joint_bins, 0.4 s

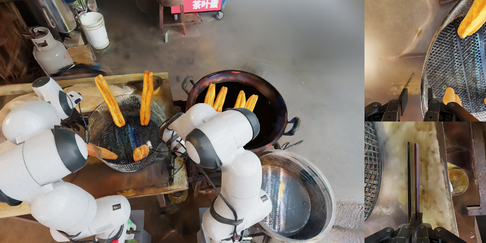R joints 22 18 8 -148 78 165 -43, 366 -34 28, 2 34 -94, -5 -94 -34, 6. L joints 14 0 11 -134 -4 132 20, 455 445 219, 0 -7 -100, 13 -99 7, 35. Camera -116 -41 1182, 53 -3 -85, -3 -100 2

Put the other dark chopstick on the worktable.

127 128 129 128 128 128 127 0 128 128 128 128 128 128 128 99
